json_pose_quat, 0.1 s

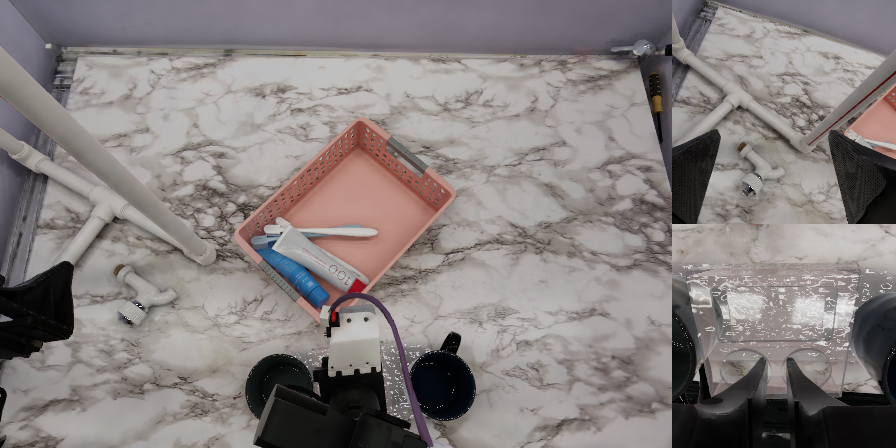R 148 -23 89, 49 3 -87, 12 -99 4, 15. L 255 335 272, 98 6 -20, 11 -96 27, 86. Camera 148 0 756, 34 1 -94, 2 -100 0
{"right": {"position": [0.148, -0.023, 0.089], "rotation": [0.003, 0.966, 0.065, 0.251], "gripper": 0.015}, "left": {"position": [0.255, 0.335, 0.272], "rotation": [0.068, 0.763, 0.130, 0.630], "gripper": 0.086}}

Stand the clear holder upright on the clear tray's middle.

{"right": {"position": [0.148, -0.024, 0.086], "rotation": [0.007, 0.967, 0.064, 0.248], "gripper": 0.000}}
